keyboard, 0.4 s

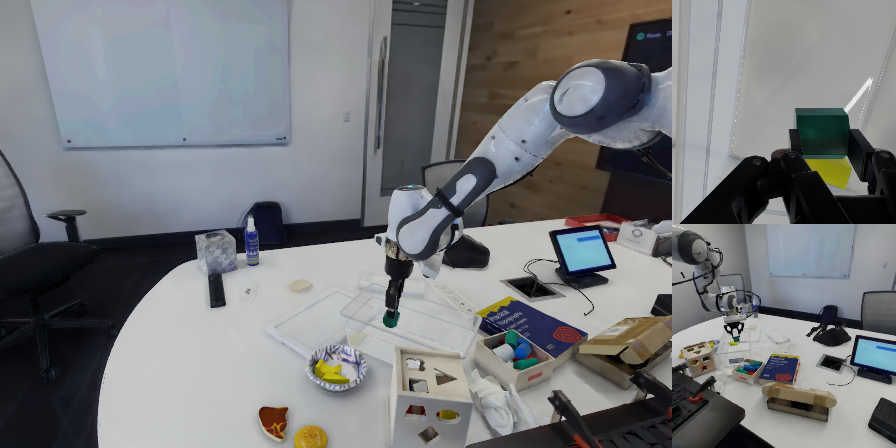R 170 568 876, -4 100 1, -36 -1 -93, 39. Camera 681, 1 35 94, 100 -3 0

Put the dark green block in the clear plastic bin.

> f26 w1 x38
